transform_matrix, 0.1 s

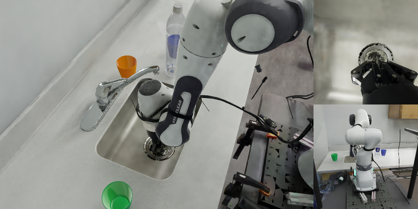R 505 -3 -164, -10 -2 -99, -10 100 -1, 10. Camera 319 475 733, 24 -58 -77, -92 -39 0
matrix: -0.990 -0.099 -0.104 0.505 -0.098 0.995 -0.017 -0.003 0.105 -0.006 -0.994 -0.164; gripper: 0.010

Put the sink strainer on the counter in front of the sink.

matrix: -0.990 -0.090 -0.104 0.506 -0.089 0.996 -0.016 -0.002 0.105 -0.006 -0.994 -0.161; gripper: 0.000
